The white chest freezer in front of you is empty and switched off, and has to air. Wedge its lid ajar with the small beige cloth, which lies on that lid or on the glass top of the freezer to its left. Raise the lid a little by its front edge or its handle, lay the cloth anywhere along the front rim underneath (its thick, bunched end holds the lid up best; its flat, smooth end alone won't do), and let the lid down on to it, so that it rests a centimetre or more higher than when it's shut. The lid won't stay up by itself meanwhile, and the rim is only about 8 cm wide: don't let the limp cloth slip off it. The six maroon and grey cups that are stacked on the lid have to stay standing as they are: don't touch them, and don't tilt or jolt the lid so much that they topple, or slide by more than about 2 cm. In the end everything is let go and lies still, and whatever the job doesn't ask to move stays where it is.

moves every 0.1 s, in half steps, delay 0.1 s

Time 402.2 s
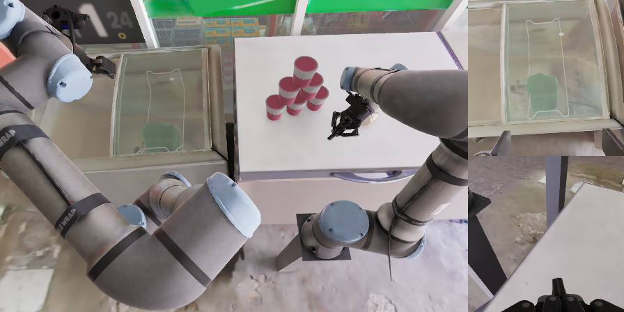C561 R588713385437566460448503585000 L401633388499589546600500503087

R571514545495548466500
R582514551495556462500
R595512557494566458500
R605508560494574458500
R616502562496580456500
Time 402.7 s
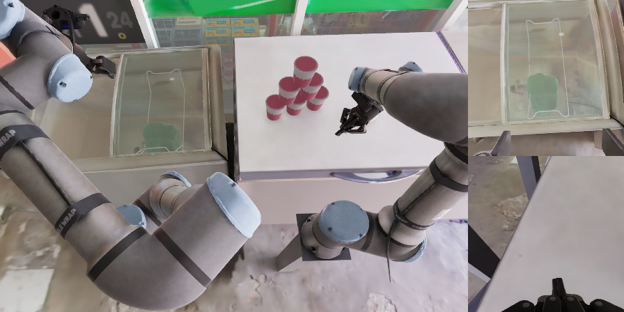C561 R598715392441576473472512595000 L401633388499589546600500503087

R624498563496586458500
R630490562498592460500
R636484562499596464500
R639478557501598467500
R641472553504598471500
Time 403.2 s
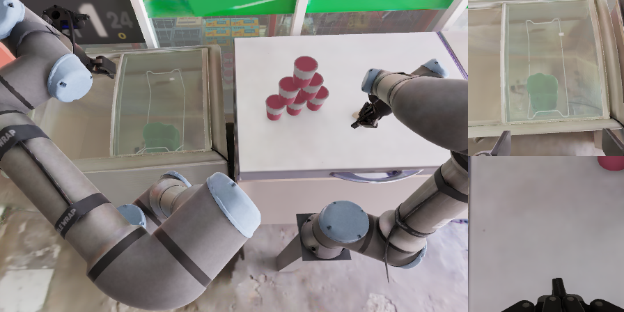C561 R617715401452588496519515597000 L401633388499589546600500503087

R638466547505596475500
R635462540507592479500
R628460532508588483500
R617460526510582486500
R604462522510572488500
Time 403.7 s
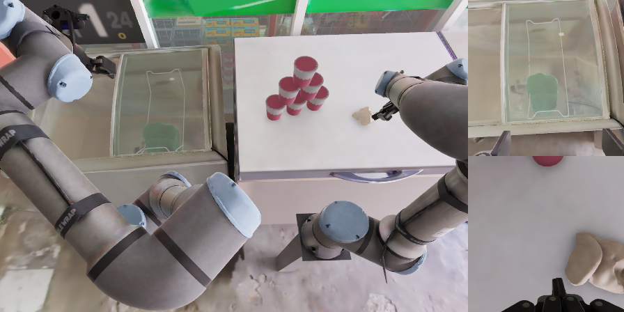C561 R637710408468593518564507576000 L401633388499589546600500503087

R589464516509562491500
R572470510509550493500
R553476507505536495500
R535484503504524497500
R520492501502514500500
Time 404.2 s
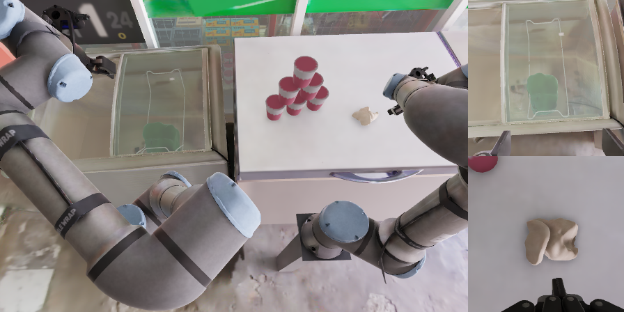C561 R649705411480593531584501553000 L401633388499589546600500503087

R512496500502508500500
R506498501
R504498499
hold
hold
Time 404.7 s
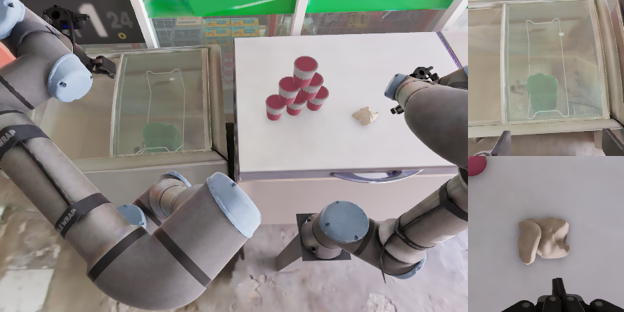C561 R651705411481593532587500549000 L401633388499589546600500503087

hold
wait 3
R495506509500482500515
R490510516500466498515
R485516524498450498529
R482520529497440496529
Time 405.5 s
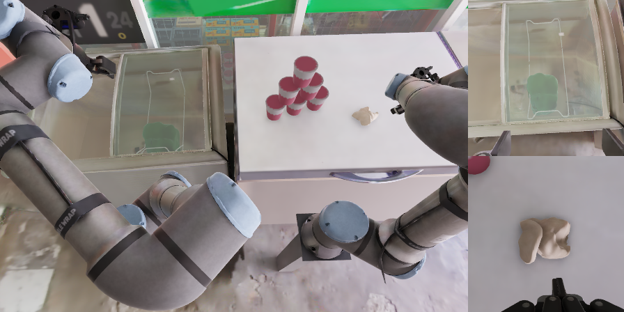C561 R651705411480593532584500554007 L401633388499589546600500503087

R480522531497434496531
R480522531499432496529
R480522531500430498531
R480522533500430498529
R480522533500430498531
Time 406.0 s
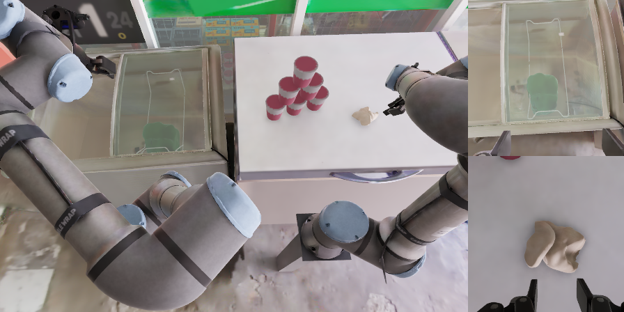C561 R648708416473593523562499579043 L401633388499589546600500503087

R480524533500430498529
R480524533500430498531
R480524531497430496529
R480524531497430496517
R482524531497430496515
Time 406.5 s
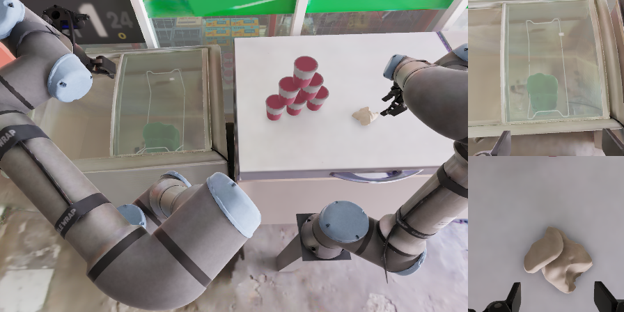C561 R645711420467594512530498595079 L401633388499589546600500503087

R482526531497430496500
R484528529499430496500
R484530527499430496500
R485534522500430498500
R488536518500430498500
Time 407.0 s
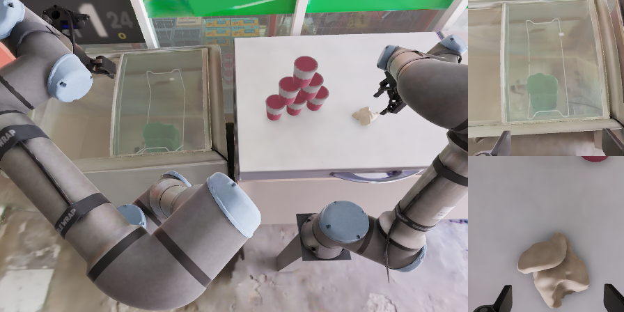C561 R643715424467595499494499600088 L401633388499589546600500503087

R490540516498430498500
R493542511497430496500
R495542507497430496500
R497544505497446496500
R496544503500462498500
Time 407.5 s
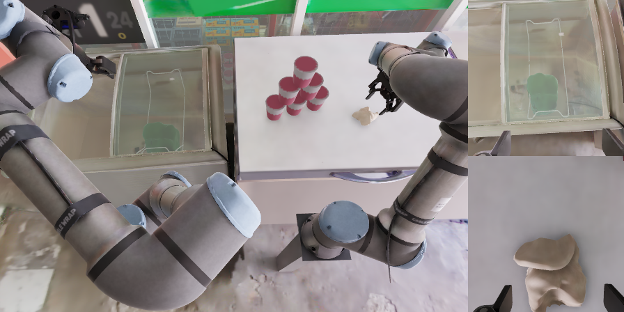C561 R641720426471595488459500591088 L401633388499589546600500503087

R498534500500478500500
R498534500500488500500
R498534500
R498530498
R498530500
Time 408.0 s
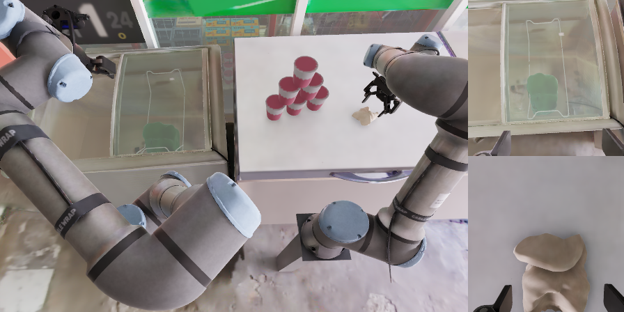C561 R641725427474595484448500585088 L401633388499589546600500503087

R498530498
R498526500
R498526498
R498524498
R498520498
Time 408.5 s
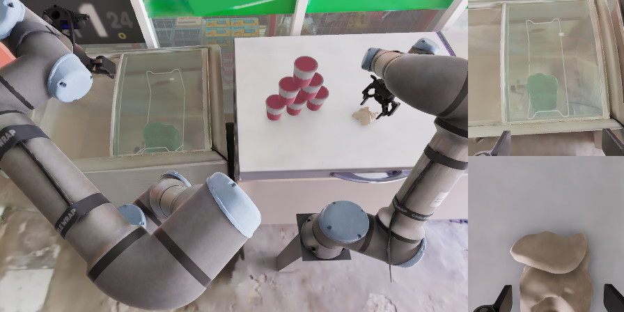C561 R641729427474595484447500585088 L401633388499589546600500503087

R498516500
R498514500
R500510500498500500460
R500508500498500500460
R500506500500500500460
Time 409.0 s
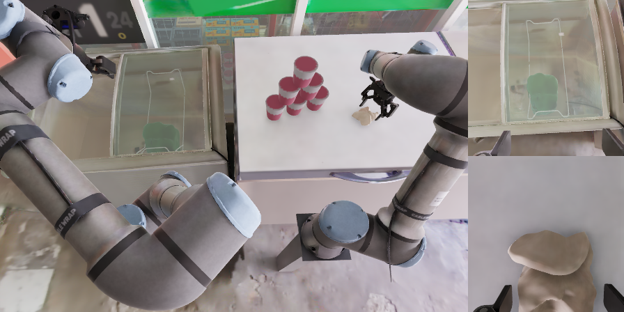C561 R641731427474595484447500585088 L401633388499589546600500503087

R500504500
R500504500500500500460
R500504500500500500465
R499504496498500500479
R499504496498500500478
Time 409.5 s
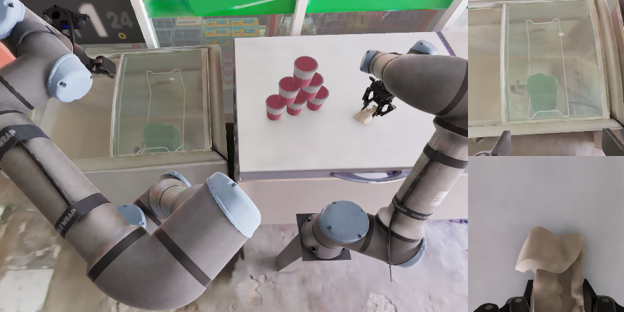C561 R641731427473595485447499585043 L401633388499589546600500503087

R499500496496500499489
R496494499496500499492
R496496501498500498492
R496496501498500500492
R498496502
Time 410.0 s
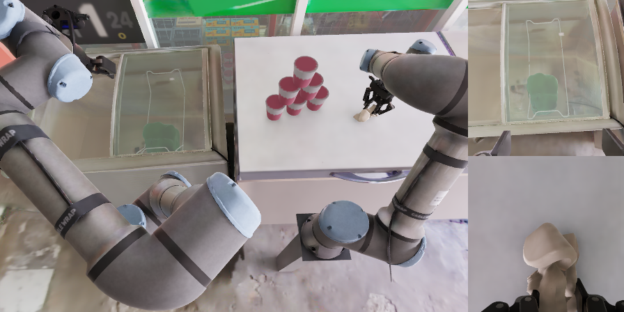C561 R640730427474595484447500585035 L401633388499589546600500503087

hold
hold
hold
hold
hold
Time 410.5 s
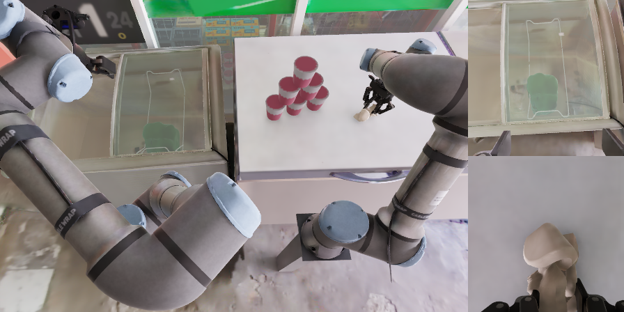C561 R640730428473595483447500585035 L401633388499589546600500503087

R500496500
R500490500
R498484498
R497478496
R493474493
R489472491
R489478491
R491486493
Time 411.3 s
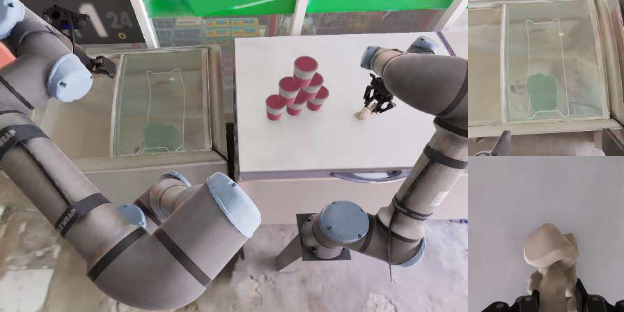C561 R639727427473595483447500585035 L401633388499589546600500503087

R493492495
R495494497
R498496498
R498498498
hold
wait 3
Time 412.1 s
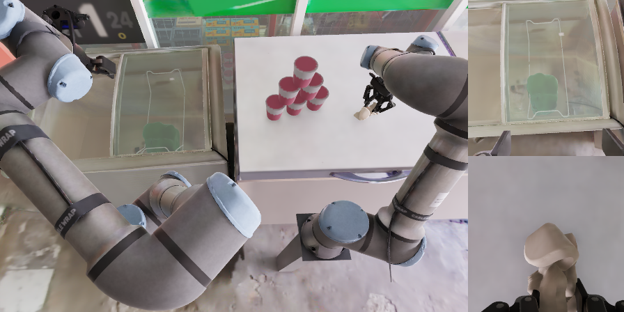C561 R638726426473595483447500585035 L401633388499589546600500503087

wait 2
R493500495
R486500488
R477500481
R472500476500498500490
R470500474
R468500472
R466500471500496500490
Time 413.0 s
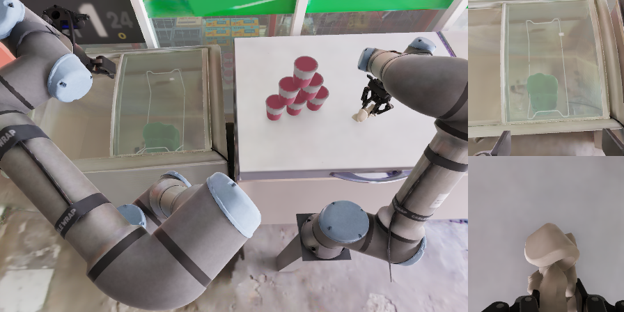C561 R635726424474595483447500585035 L401633388499589546600500503087

R466500473
R466500471
R464500471
R466500473500498500490
R466500471
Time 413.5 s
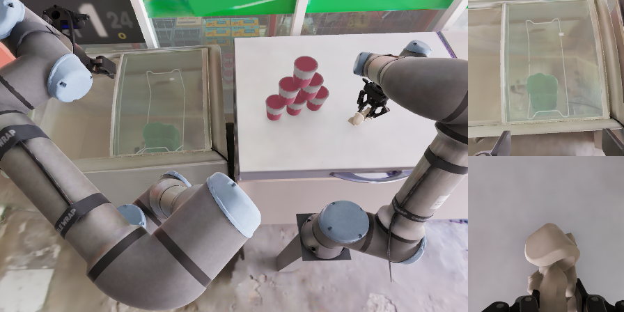C561 R630726419474595483446500584035 L401633388499589546600500503087

R466500471500496500490
R466500473
R466500471
R464500471
R466500473500498500490
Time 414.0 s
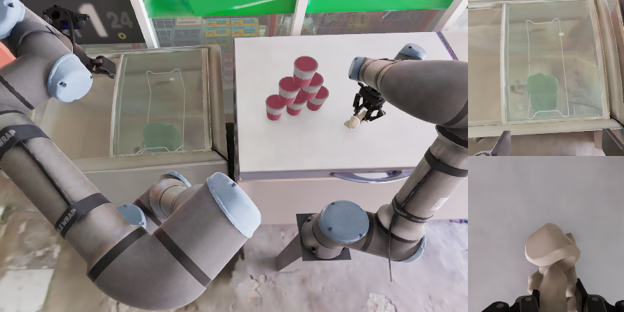C561 R625726415474595483444500583035 L401633388499589546600500503087

R466500471
R466500471500496500490
R466500473
R466500471
R464500471
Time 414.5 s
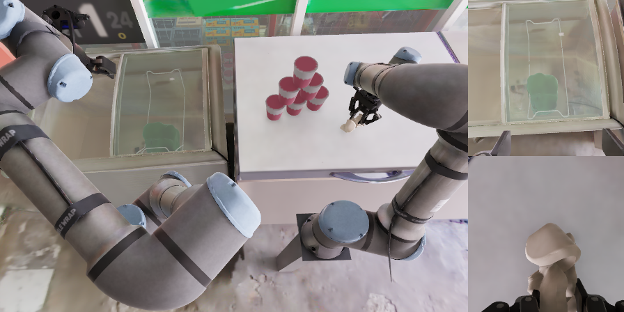C561 R620726411475595482443500582035 L401633388499589546600500503087

R466500473
R466500473500496500490
R466500471
R468500472
R466500471
